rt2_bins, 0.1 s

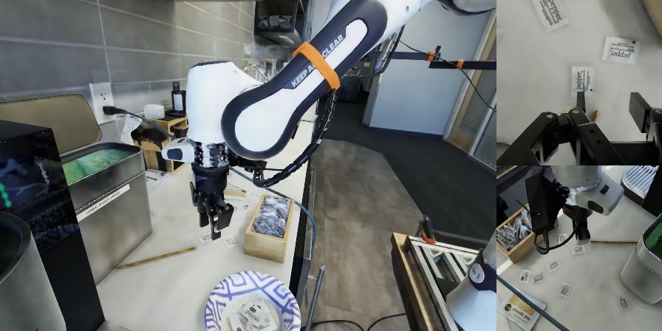R 584 77 48, 2 0 -100, -84 53 -2, 49. Camera 377 469 400, 28 -87 -40, -94 -33 6

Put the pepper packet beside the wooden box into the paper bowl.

0 129 127 126 128 127 128 115
